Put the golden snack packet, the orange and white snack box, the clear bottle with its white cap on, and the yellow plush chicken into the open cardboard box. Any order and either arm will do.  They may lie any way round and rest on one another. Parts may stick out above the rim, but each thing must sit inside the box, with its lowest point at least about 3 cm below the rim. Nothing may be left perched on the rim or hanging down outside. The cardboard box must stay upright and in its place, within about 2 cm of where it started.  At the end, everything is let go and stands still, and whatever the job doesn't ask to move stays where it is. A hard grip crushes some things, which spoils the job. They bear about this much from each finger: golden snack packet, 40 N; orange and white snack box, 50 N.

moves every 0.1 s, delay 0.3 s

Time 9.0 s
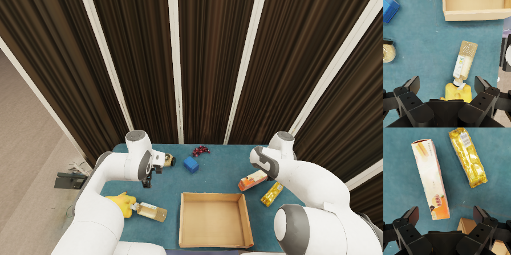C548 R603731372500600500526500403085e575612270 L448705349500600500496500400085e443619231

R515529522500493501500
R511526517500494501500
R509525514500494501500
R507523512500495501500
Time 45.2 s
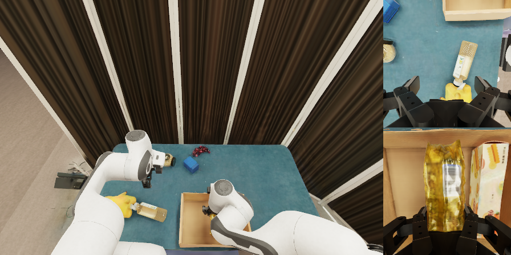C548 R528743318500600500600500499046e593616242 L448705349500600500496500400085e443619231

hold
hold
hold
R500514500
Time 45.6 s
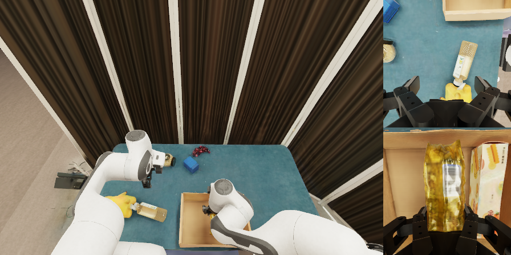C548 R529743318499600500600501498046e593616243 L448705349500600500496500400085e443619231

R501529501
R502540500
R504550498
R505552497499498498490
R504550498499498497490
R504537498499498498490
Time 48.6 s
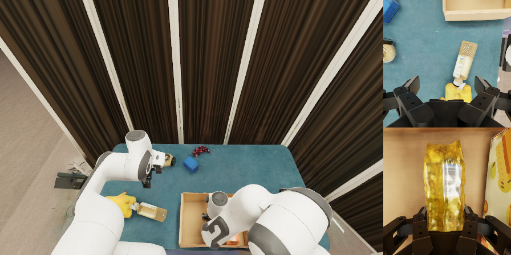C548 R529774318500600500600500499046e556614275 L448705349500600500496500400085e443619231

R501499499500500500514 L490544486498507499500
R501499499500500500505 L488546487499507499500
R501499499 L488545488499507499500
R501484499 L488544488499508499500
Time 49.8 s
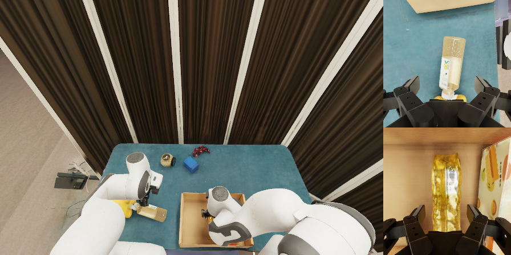C548 R529763320500600500600500500066e573612264 L443735336502600490482491402085e441616237

R509456496500507500500 L492537496499506500500
R512451497500509499500 L491543496498507500500
R510461498500507499500 L492534497499506500500
R515461500500507500500e538520463 L493523499499504500500
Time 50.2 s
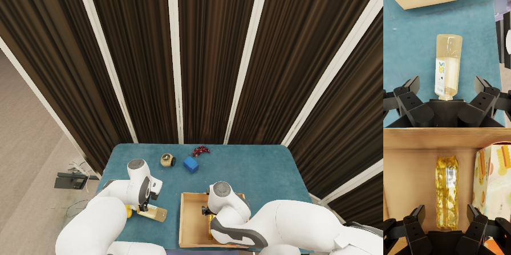C548 R529751320499600500600501499066e587613252 L442745333502599488478488403085e441614244

R522462501499508499500e534521464 L495512503
R528460504499510499500 L495505505
R522469503499508499500 L495502506
R527473505500508500500 L495501506
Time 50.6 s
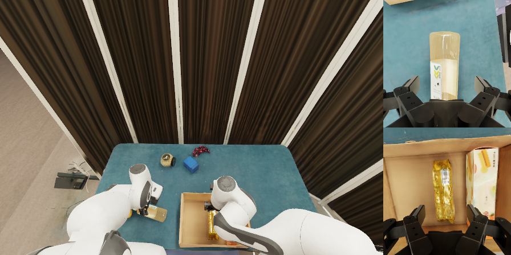C548 R532740321499600501600501493066e596617241 L441754331501599485474486405085e441612253

R533477506499508500500 L496501505
R540477508499509499500 L497501503
R532481506498506499500 L498501502
R533484507498506500500
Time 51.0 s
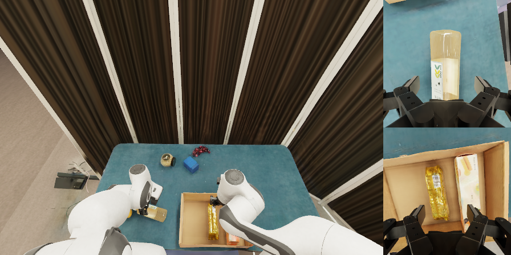C548 R539731324499600501599501485066e602622233 L440754332501599486473487405085e441612254

R536486508498505500500
R543487510498506500500
R534490507498504500500
R535490507498504500500
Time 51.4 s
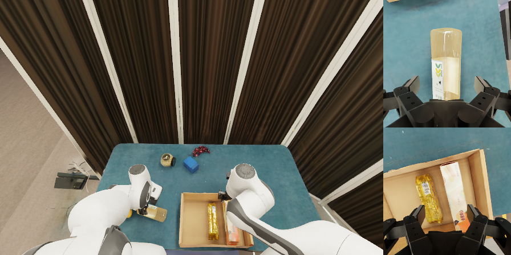C548 R548727328500600502597501476066e603625227 L440755332501599486472487405085e441612255

R537490508498504499500
R543489510498505499500
R534491507498504499500
R535491508497504500500
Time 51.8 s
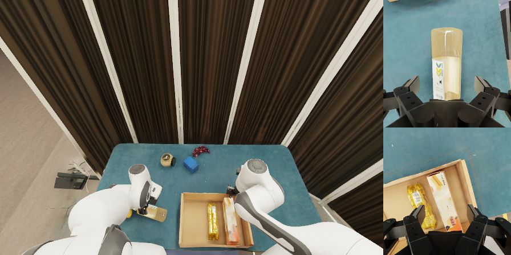C548 R558724331499600502595501470066e602625224 L439755332501599486472487405085e441612255

R537491509497505500500e500498503
R543490512497506499500
R534493509497504499500
R536493510496504499500
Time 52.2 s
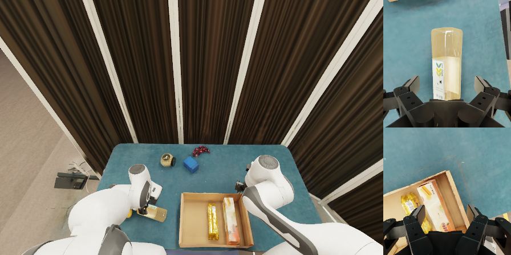C548 R568722335499600503593502464066e601626222 L439755332501599486472487405085e441612255

R538493510496505499500
R541492512496505499500
R535493509496504499500
R531494508496503499500
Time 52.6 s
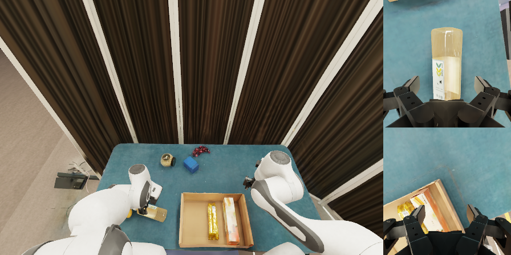C548 R579720339499600503590503457066e601626222 L439755332501599486472487405085e441612255

R527495506496502498500
R524496505496502498500
R522496504496502499500
R519497503496501499500
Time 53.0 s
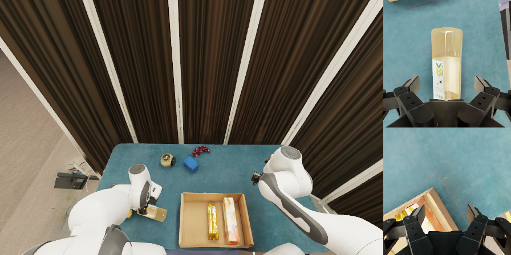C548 R590717343499600503587503451066e599624225 L439755332501599486472487405085e441612255

R516497502496500499500
R514498501496500499500
R513498500496500499500
R512498500496500500500
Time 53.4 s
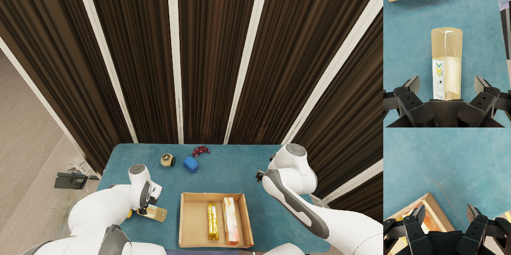C548 R595717345499600503585502448066e598623227 L439755332501599486472487405085e441612255

R512497500497500500500
R509498499497499500500
R506498498497499500500
R504499497497498500500
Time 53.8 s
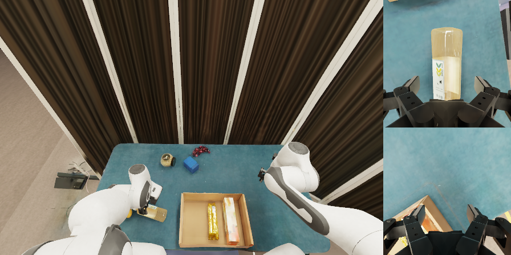C548 R598716347500600503584502446066e598622229 L439755332501599486472487405085e441612255

R503499497496498500500
R502499496496498500500
R502499496497498500500
R501499498
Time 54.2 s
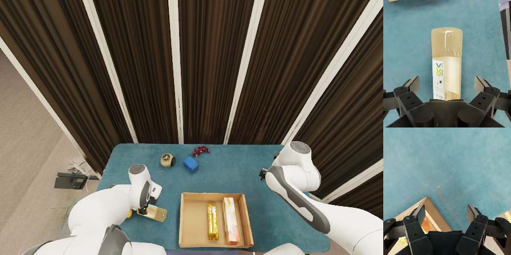C548 R600716347500600503584502445066e598621229 L439755332501599486472487405085e441612255

hold
hold
R498500500
R497500500
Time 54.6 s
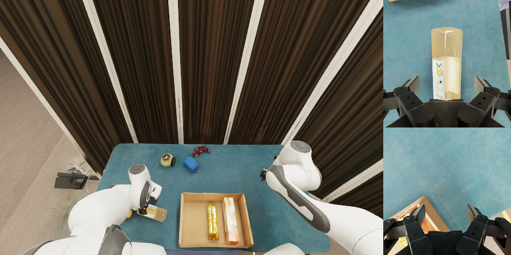C548 R601716346500600501585500447066e598621229 L439755332501599486472487405085e441612255

R497500501
R498500501
hold
hold
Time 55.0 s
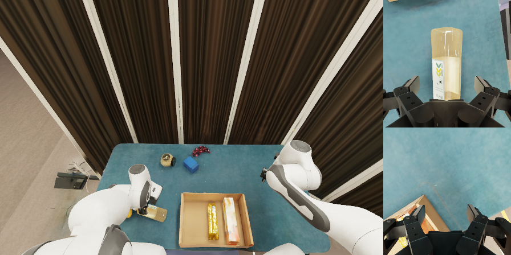C548 R601716346500600500585500447066e598621230 L439755332501599486472487405085e441612255

hold
L501514498
L501528496
L501538495
L501536496
L501535497
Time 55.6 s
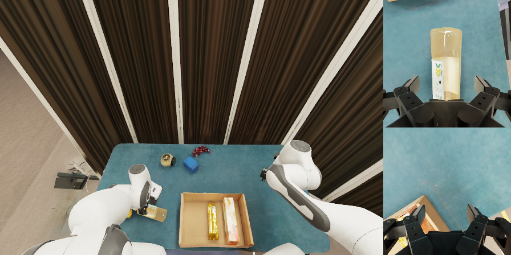C548 R601716346500600500585500447066e598621230 L439756332501599486472487405085e441612257

L501531499
L502528500
L502525500
L503521500
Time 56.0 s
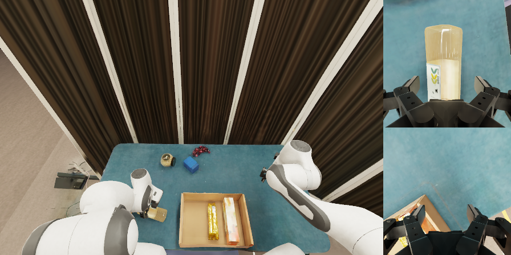C548 R600716346500600500585500447066e598621230 L439763330500599485472486405085e442611266

L503518501
L503516502
L502515502
L502515502
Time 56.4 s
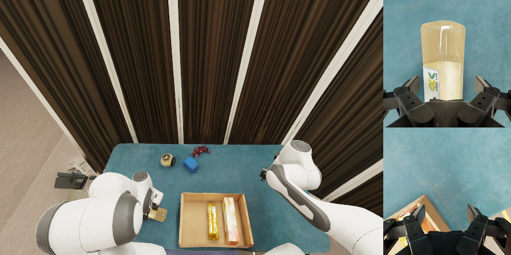C548 R600716346500600500585500447066e598621230 L439770329500599484473485405085e442612276

L501514502
L501511503
L501508504
L501505504
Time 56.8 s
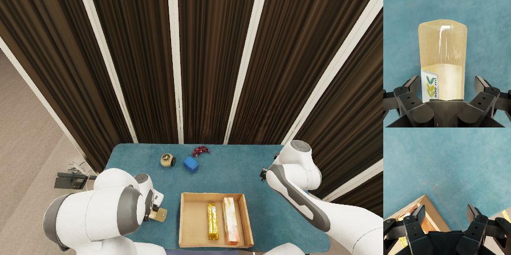C548 R600716346500600500585500447066e598621230 L439773329501599484473485405085e443613281

L501504505
L501503506503500499500
L500503504
L499503502
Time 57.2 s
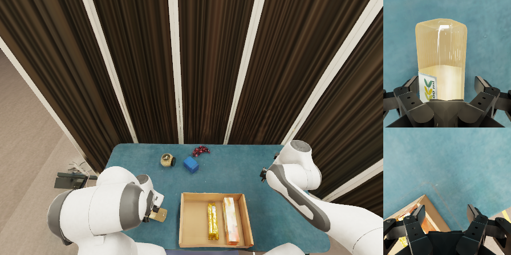C548 R600716346500600500585500447066e598621230 L440775328501599484473485405085e443613284

L499502500
hold
hold
hold
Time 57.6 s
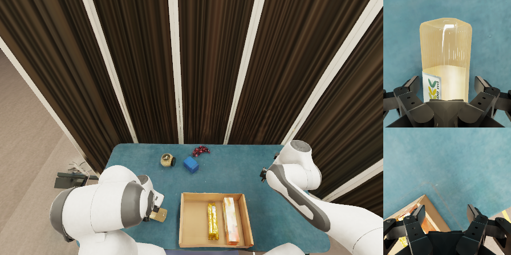C548 R600716346500600500585500447066e598621230 L440776329501599486472487405085e443614285

hold
L500499500500500500460
L500499500500500500460
L500499500500500500460
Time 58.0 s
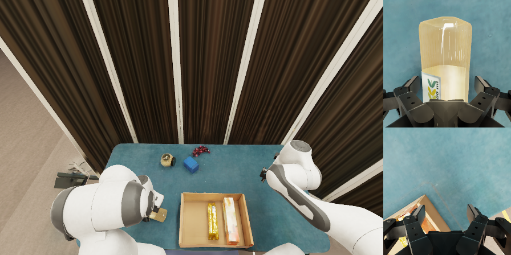C548 R600716346500600500585500447066e598621230 L440776329501599486472487405085e443614286

L500499500500500500460
L500499499500500500460
L500500499500500500460
L500500499499500500460
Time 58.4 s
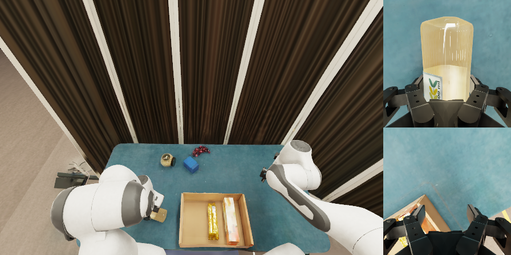C548 R600716346500600500585500447066e598621230 L440776330501599487472488405061e443614286

L500500499499500500460
hold
hold
hold
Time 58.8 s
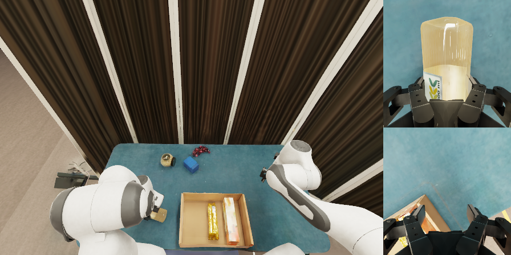C548 R600716346500600500585500447066e598621230 L440776330501599487472488405057e443613284

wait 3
L500477502
L500453505
L501430509
L503413513
L501428510503498501490
L507434510504501502490
L514441510503504503490
